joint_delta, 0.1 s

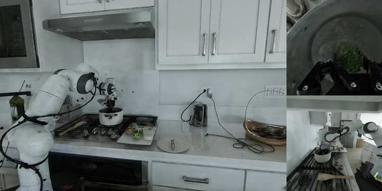R joints 22 34 22 -84 -13 114 50, 546 446 77, -2 0 -100, 8 100 0, 54. Camera 50 -806 496, 54 82 -16, 83 -55 -1

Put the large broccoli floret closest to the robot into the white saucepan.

R500492499487498510509499
